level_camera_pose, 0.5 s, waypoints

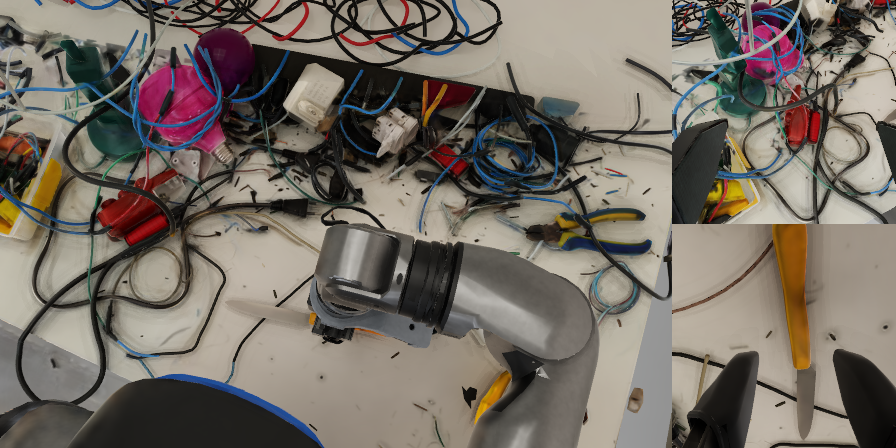R 6 646 106, 0 100 -2, -28 -2 -96, 41. L -327 458 190, 62 58 53, 67 -3 -74, 82. Camera 696, 0 95 31, 100 0 0
R502662276500600498472498404041 L418614298562558553567497426082

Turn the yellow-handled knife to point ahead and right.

R501669276500600499487499401040
